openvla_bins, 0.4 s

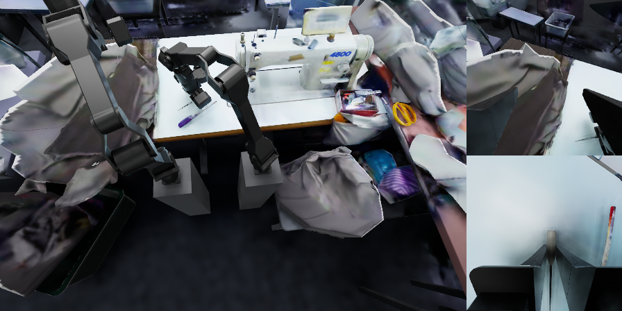R -152 -246 901, 13 26 96, 60 75 -28, 9. L -385 -321 607, -35 -39 85, 89 -43 17, 85. Camera 774, 0 -36 -93

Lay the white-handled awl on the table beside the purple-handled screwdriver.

129 129 131 128 128 129 96 128 128 128 128 128 128 253
